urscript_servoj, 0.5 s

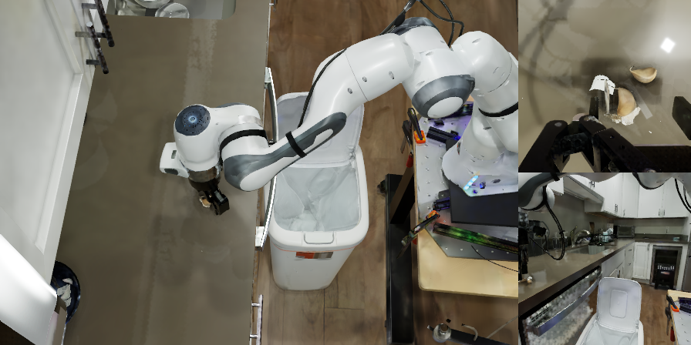R joints 16 36 3 -79 1 114 -23, 679 232 28, -4 3 -100, -66 75 5, 72. Camera 525 849 1403, 3 -45 -89, -100 -8 1
servoj([0.2725, 0.6326, 0.0583, -1.3732, 0.0116, 1.9866, -0.3963])
rq_move(44)

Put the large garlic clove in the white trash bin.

servoj([0.2794, 0.6513, 0.0430, -1.3775, -0.0144, 2.0383, -0.3742])
rq_move(45)
